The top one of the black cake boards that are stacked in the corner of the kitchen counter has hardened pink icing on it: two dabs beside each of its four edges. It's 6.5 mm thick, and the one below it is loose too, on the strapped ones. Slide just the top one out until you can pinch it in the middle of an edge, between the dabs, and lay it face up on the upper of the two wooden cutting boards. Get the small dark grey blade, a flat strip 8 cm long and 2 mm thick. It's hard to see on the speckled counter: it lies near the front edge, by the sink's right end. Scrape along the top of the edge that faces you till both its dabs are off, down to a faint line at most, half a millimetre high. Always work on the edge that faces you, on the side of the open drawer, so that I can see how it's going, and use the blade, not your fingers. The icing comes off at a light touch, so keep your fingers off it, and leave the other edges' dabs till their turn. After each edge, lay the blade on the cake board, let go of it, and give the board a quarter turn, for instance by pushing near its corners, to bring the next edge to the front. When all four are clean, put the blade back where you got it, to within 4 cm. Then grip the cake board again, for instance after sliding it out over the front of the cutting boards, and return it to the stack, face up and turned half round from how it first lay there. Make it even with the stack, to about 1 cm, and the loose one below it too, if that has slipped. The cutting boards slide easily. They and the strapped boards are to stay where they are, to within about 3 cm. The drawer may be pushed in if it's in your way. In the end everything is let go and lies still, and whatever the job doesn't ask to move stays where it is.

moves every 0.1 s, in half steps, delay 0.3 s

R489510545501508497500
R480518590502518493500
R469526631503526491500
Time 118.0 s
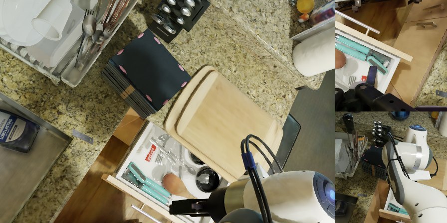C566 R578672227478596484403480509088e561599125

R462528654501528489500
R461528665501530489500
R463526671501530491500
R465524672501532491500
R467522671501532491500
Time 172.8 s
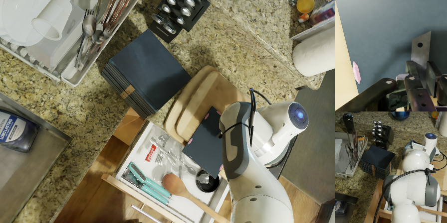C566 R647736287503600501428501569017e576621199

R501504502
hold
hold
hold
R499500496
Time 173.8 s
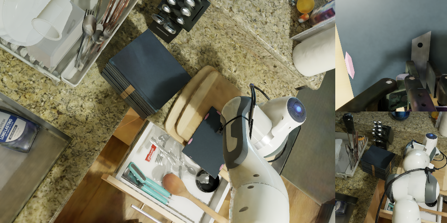C566 R648739289501600500428500569017e579626203

R498500501499500498506
hold
hold
hold
hold
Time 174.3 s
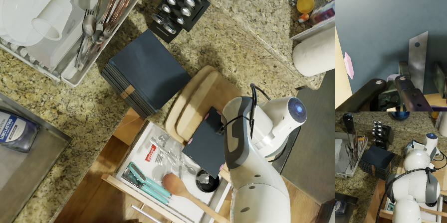C566 R648739289500600500427500569031e580626203

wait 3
R498468494509512508500
R495436489517522516500
R473430468530528522505
R451434442535528527505
R446454435530522524500
R433470425532518522505
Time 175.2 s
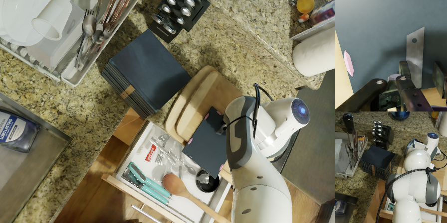C566 R648736290498600504431496572031e580625201

R423478421536518520505
R428484428533516517500
R426482418534518517500
R425478414534520517500
R434478422532518515500
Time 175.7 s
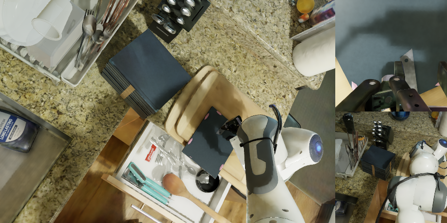C566 R641730282487596523444474579041e578613189

R432476416534518515509
R431474413534520515509
R438476421531518511507
R436478415531518513500
R433478412534520515505
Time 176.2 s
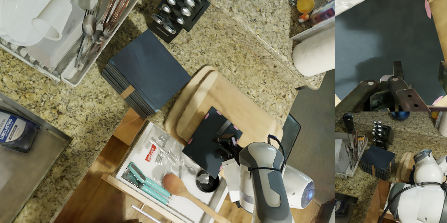C566 R630728270479587544460451577050e575604174

R445482423528518510505
R453494431533522511505
R461502441535526512500
R471512453540530515500
R479520460541532517500
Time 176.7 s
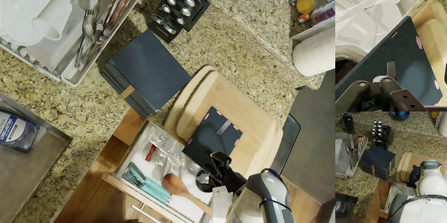C566 R621726260477576560473435571055e572600163

R491526469543532516500
R499532477543534516500
R503540482541534517500
R507548483540534515500
R509552487536536510500
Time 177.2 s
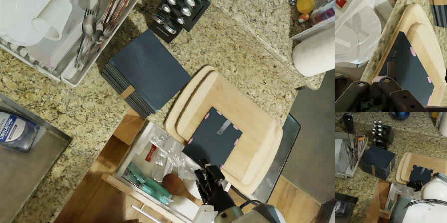C566 R616728256484553583496416553056e572600161

R511552488533540506500
R510550493527544498500
R510546497523548493500
R508538504516540491500
R502530508508530491500
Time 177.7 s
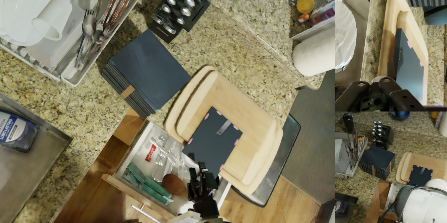C566 R617734256498531595512406531056e578604170

R500524506504520492500
R502514508501512496500
R502510508499508498500
R505510509497506499500
R504510511
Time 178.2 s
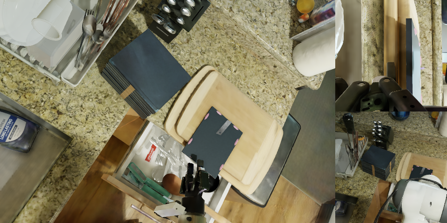C566 R618738259519520596513403518056e580609180

R502514512
R500516508496502499500
R499518503494502500500e508504500
R499518498494504500500e508502498
R500518494494504500500
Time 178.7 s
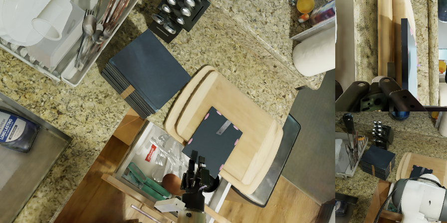C566 R619737262520519596513402516056e580609182

R503518491494504500500
R505518488491504499500
R505514490494504500500
R502508493
R501502497
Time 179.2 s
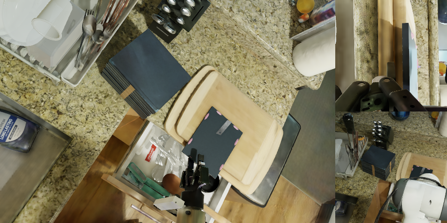C566 R619738263520519596513402517056e581610182

hold
hold
hold
hold
R500498500500500500460
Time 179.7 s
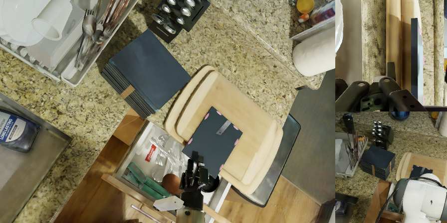C566 R619740262521521595513403519056e581610182

R500498500500500500460
R500498500500500500460
R500498500500500500460
R500498500500500500468
R500498500500500500477
R498496501500500500488
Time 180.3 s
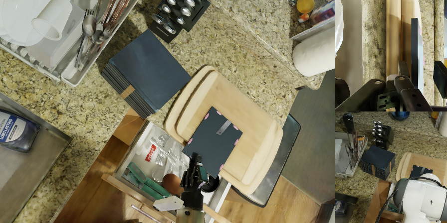C566 R619740262521521595513403519028e581610182

R498496501500500500490
R498498501500500500490
R497500499500500500490
hold
hold
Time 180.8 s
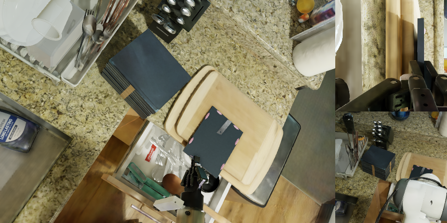C566 R620740262521521595513403519010e581610182

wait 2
R501464497510500493490
R506428498519498486490
R510422493519486488490
R514428483514474491491
R515442474510464497493
R523448472508462500493
R525452478509460501493
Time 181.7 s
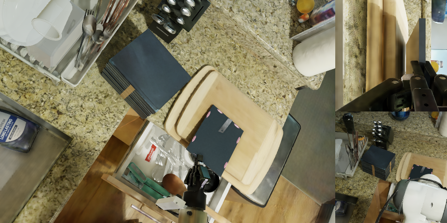C566 R620733263518516597507401515007e581608178

R522456483509458503493
R522466485508450506493
R524476484506446506493
R530488480504442507493
R531500480502440508493
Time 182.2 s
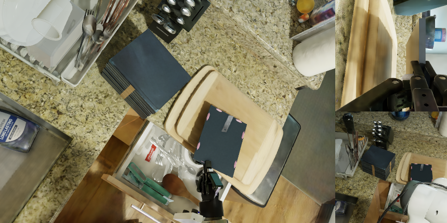C566 R624726258495514599501401514007e585607173

R531508480502436508493
R530514482500436508493
R531516484499434509493
R530518482497434511493
R531516484497432511493
